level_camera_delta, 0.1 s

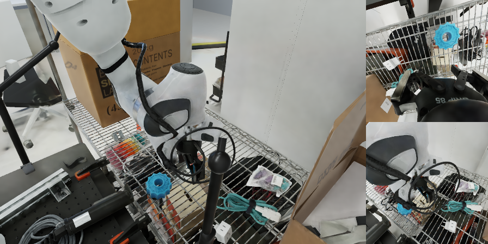R 15 550 466, 0 100 1, -45 -1 89, 88. Camera 626, 0 61 80, 100 0 0

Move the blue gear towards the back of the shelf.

R441511520500467500501
